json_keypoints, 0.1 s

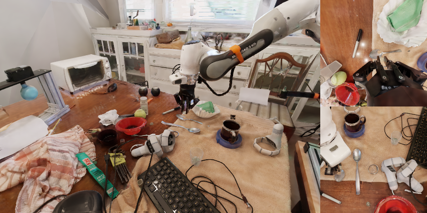R 633 -124 63, 2 -2 -100, -100 5 -2, 18. Camera 381 537 512, 45 -73 -52, -85 -52 -1
{"arm": {"points": [630.5, -121.5, 182.9, 652.2, -124.9, 63.4, 614.0, -122.8, 62.6]}}

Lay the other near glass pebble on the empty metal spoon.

{"arm": {"points": [647.8, -132.5, 175.5, 657.8, -131.9, 55.5, 637.5, -132.1, 55.5]}}
